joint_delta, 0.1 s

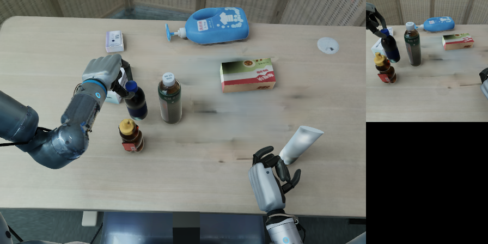R joints -4 -111 -8 -78 -105 86 -130, 262 -225 142, 59 -53 -61, 67 74 1, 70, tips -46 80 124, -60 139 133, -60 81 85, -71 68 75, -75 71 47. L joints -63 -75 -7 -115 12 78 25, 427 156 183, 10 -53 -84, 98 18 0, 27, tips -12 93 116, 4 120 138, 8 93 80, 28 73 79, 49 83 86. Camera 11 7 834, 45 2 -89, 4 -100 0

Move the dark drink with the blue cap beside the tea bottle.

R500500500500500500500508t500501500i500499500 L492457499523500520505473t500500500
